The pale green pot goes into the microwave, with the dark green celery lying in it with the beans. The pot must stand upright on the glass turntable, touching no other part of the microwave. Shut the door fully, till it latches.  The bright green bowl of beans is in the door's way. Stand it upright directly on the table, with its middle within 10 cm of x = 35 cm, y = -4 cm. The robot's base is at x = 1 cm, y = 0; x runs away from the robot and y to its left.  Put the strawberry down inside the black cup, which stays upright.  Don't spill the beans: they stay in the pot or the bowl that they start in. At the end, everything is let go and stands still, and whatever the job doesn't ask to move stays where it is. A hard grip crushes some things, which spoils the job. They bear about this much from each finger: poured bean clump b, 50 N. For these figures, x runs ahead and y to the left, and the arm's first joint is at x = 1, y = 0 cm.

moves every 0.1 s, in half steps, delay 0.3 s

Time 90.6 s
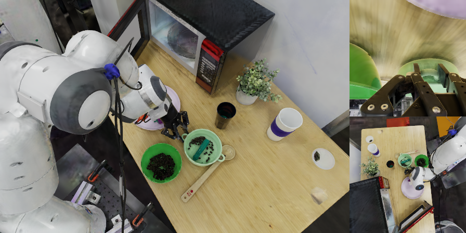C563 R510727339551574456565500576034e445582305

R452414518493474502490
R428428536493458502490
R411438549492446499490
R404448560492436498490
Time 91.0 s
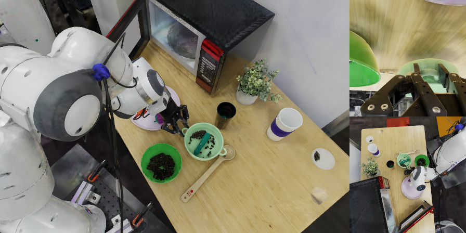C563 R509719342553575460562498578034e442578301

R401452567494430498490
R404456570496428501490
R408456574496428501490
R418458579496428499490
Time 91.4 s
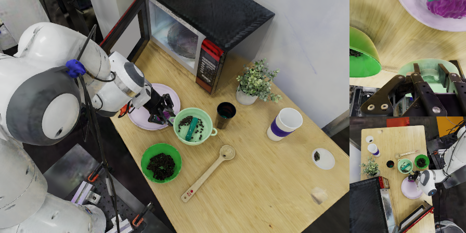C563 R495712353561575474540499591034e436573295

R425458583496426499490
R447464596497424497490
R464468606495422496490
R488474618495418496490
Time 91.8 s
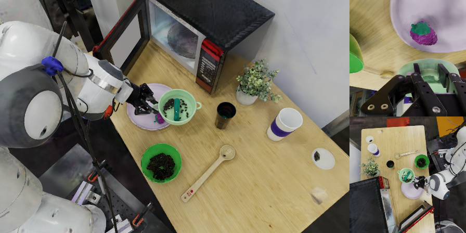C563 R480708366566575498506498600034e430570292

R508476628495416496490
R531482636497416497490
R549490637495418496490
R558500627495424496490
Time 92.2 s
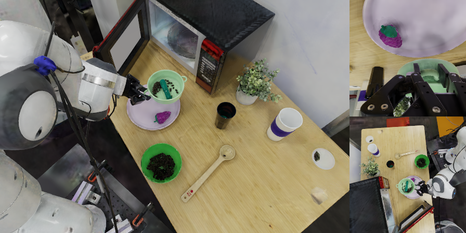C563 R471705382562575524466498594034e430570291

R559508619495432496490
R550512595495446496490
R540512578497460495490
R529510555497474495490
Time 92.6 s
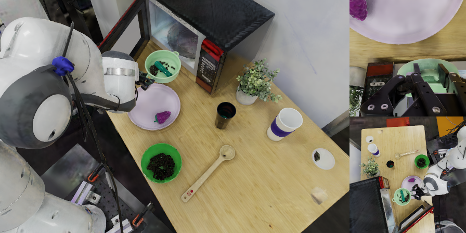C563 R474702399548575547432498573034e435572294

R519506540499484497490
R514502530501490498490
R514498521501494498490
R515496517
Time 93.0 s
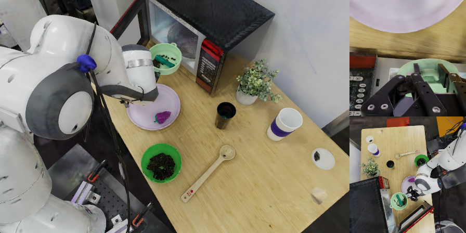C563 R478703408539575553420499559034e440577300

R516496516
R515496513
R510500509
R505502504
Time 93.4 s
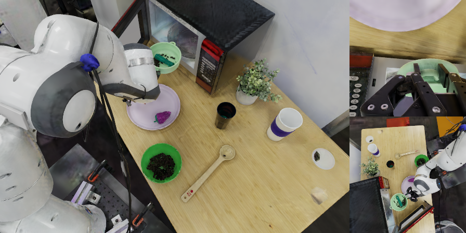C563 R478704409538575554418499558034e441578301

hold
hold
hold
hold
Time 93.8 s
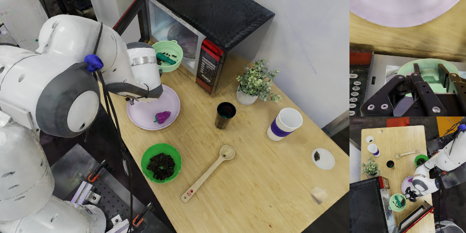C563 R480703411538575555418500557034e442579302

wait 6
R505498506
R511498512
R523498533501504498490
R535500549
R549504570500508500490
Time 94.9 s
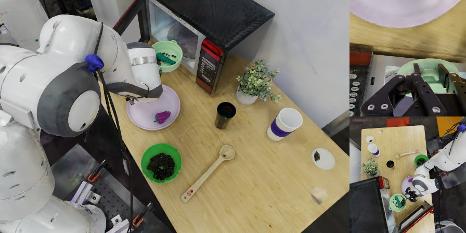C563 R480704411537575555417500556034e442579302

R559510586499510502490
R562516595499510502490
R560520601499510502490
R555522599500510500490
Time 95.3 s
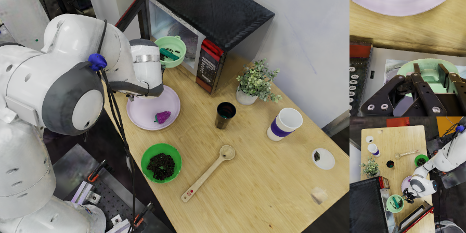C563 R485701417540574555419500559034e443581304

R551524596498510499490
R551524590498512499490
R553524584498514499490
R552524581498516499490
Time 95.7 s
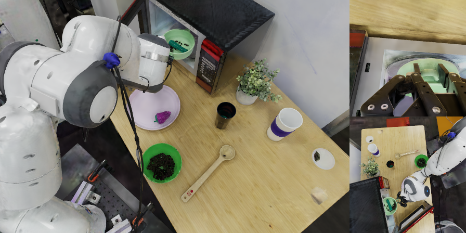C563 R493701429542574553422499563034e447588311

R551524579498516499490
R551526577498516499490
R550526574498516499490
R546530567498514499490
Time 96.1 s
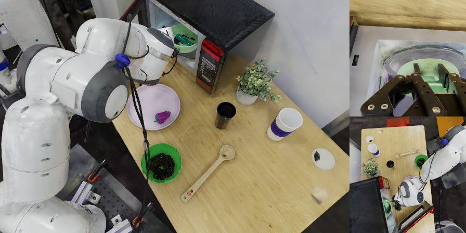C563 R501702440545574550426499567034e450595316

R540534559498514499490
R528538544497510501490
R519542533497508501490
R510542522496506501490
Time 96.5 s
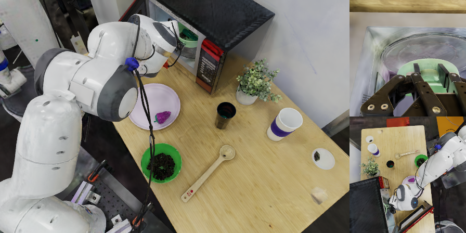C563 R507703449548574548430499571034e452603321

R507540513496506501490
R504532508496506501490
R501526504496506501490
R501520504496506501490
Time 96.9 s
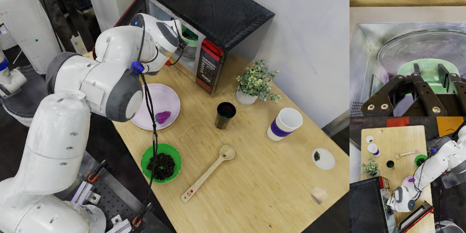C563 R510707454549573547431499573034e454610324

R499518502496506501490
R499516502496506501490
R497518501496506501490
R497518501496506501490
